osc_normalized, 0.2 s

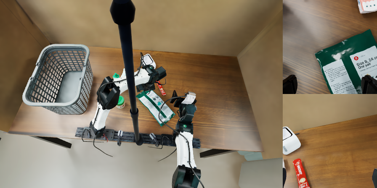R 269 -262 160, 98 0 -18, -3 -98 -20, 102. L 304 -9 129, 27 21 -94, 31 -94 -12, 69. Camera -194 -28 988, 47 3 -88, 9 -100 2

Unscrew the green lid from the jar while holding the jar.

[0.018, 0.325, -0.088, -0.038, 0.071, 0.256, -0.93, -0.155, 0.303, 0.096, -0.140, 0.071, 0.021, -0.56]
